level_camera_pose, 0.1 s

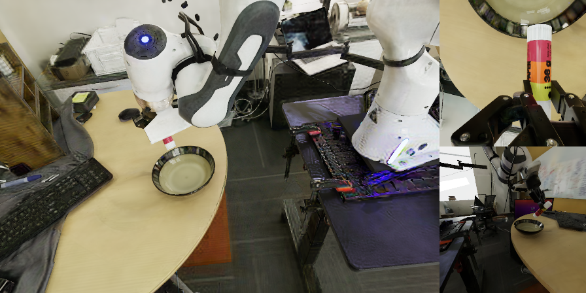R -224 445 559, -24 87 44, -86 1 -50, 29. Camera 634, -8 70 71, 99 11 0
R444611390476587544414501450029

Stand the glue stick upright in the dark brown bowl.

R449609382475568569406500466000
